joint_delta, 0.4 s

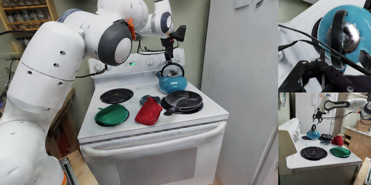R joints -15 36 39 -68 -25 121 -96, 802 156 227, 37 9 -92, -82 -44 -37, 64. Camera 73 -405 443, 56 71 -43, 76 -65 -9

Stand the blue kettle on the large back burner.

R526547476524470539502500
